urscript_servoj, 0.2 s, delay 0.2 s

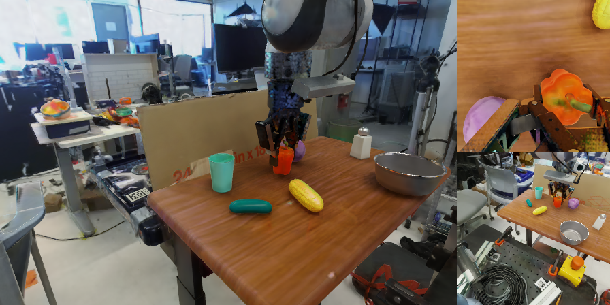R joints 7 36 -5 -106 3 142 -1, 641 24 39, 0 -1 -100, -2 100 -1, 47. Camera 275 431 253, 76 -55 -35, -59 -81 -1
servoj([0.1248, 0.6216, -0.0886, -1.8582, 0.0606, 2.4820, -0.0172])
rq_move(118)

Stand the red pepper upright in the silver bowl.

servoj([0.1243, 0.5358, -0.0891, -1.8868, 0.0612, 2.4171, -0.0175])
rq_move(235)
